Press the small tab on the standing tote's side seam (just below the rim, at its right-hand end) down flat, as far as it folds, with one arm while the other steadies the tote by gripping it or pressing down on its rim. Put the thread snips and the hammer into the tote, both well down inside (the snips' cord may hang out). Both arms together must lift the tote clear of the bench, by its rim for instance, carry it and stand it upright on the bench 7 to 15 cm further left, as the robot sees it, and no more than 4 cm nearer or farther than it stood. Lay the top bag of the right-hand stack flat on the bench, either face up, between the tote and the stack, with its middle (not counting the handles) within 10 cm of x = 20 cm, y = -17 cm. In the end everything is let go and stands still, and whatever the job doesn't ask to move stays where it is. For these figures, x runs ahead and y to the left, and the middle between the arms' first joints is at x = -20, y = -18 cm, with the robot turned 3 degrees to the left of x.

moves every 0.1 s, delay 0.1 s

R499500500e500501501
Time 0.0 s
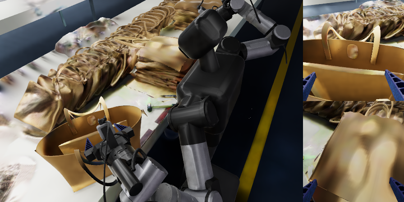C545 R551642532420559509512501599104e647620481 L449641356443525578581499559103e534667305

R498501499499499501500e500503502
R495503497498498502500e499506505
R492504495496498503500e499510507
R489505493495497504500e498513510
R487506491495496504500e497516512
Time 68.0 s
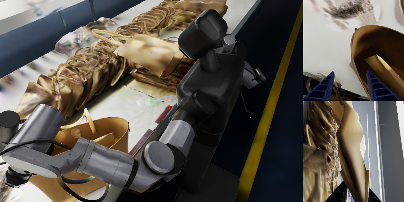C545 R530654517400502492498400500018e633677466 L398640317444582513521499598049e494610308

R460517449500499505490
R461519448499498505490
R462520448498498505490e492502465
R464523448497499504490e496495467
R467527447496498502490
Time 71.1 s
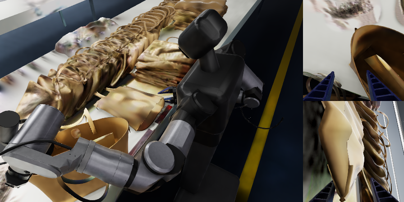C545 R504712470401513492486402516050e629678442 L398640317444582513521499598049e494610308

R531498504
R523498503
R512499502
R504501502e504497504
Re503499506
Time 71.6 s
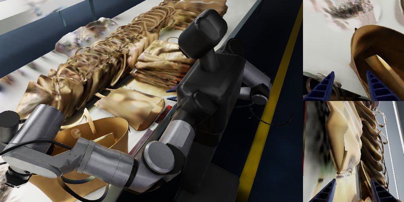C545 R516710471401514492485402516050e636670440 L398640317444582513521499598049e494610308

hold
hold
hold
hold
hold
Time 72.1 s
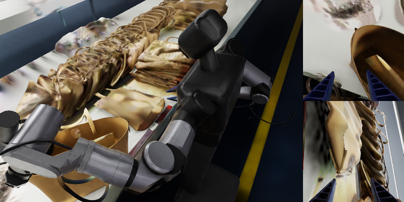C545 R516711471401514492485402516050e636670441 L398640317444582513521499598049e494610308

hold
hold
hold
hold
hold
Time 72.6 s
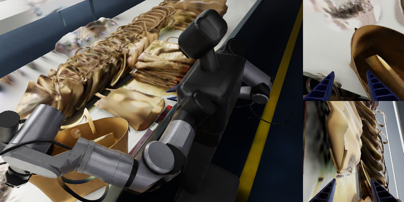C545 R516711471401514492485402516050e636670441 L398640317444582513521499598049e494610308

hold
hold
hold
hold
hold
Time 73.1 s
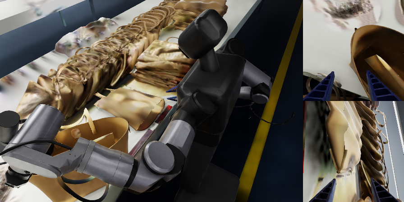C545 R516711471401514492485402516050e636670441 L398640317444582513521499598049e494610308

done
